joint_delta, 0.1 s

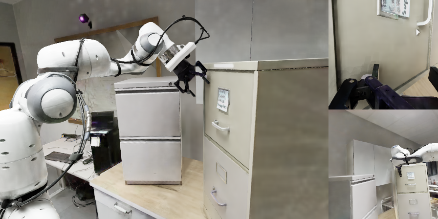R joints -14 0 4 -82 -33 108 -46, 608 -239 660, 31 -57 -76, -51 57 -64, 77. Camera -166 -561 772, 81 54 -23, 55 -84 -5

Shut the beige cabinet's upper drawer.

R501470501454489526501501
